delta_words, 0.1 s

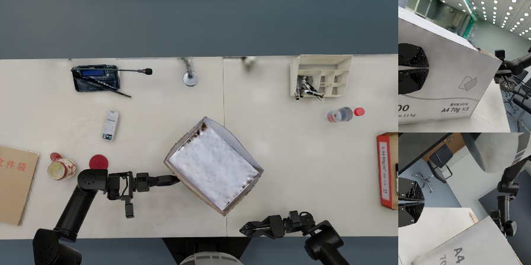R 164 1038 -374, -99 8 -14, -8 54 84, 0. L -99 1019 -164, 98 18 5, -14 88 -46, 0. Camera 1172, -1 100 3, 100 1 0

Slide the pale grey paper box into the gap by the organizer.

R left 55 away 19 tipaway 1 cw 16 tipleft 7 L right 0 tipaway 0
